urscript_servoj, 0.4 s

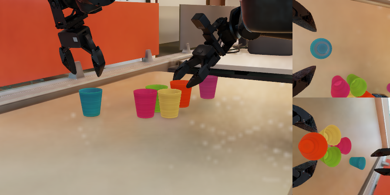R joints 24 -23 3 -129 14 35 56, 328 -123 88, 38 65 -66, 86 -50 0, 75. L joints -60 24 -61 -72 -10 39 -75, 552 81 126, 0 -35 -94, -100 0 0, 92. Camera -171 922 321, 50 -83 -23, -86 -52 -1
servoj([0.4119, -0.4021, 0.0531, -2.2596, 0.2420, 0.6073, 0.9841]) # right
rq_move(48) # right
servoj([-1.0398, 0.4153, -1.0628, -1.2514, -0.1755, 0.6753, -1.3161]) # left
rq_move(0) # left

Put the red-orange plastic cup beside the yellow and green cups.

servoj([0.4064, -0.3976, 0.0663, -2.2387, 0.2468, 0.5904, 0.9731]) # right
rq_move(76) # right
servoj([-1.0319, 0.3941, -1.0692, -1.2098, -0.1777, 0.6522, -1.2928]) # left
rq_move(1) # left
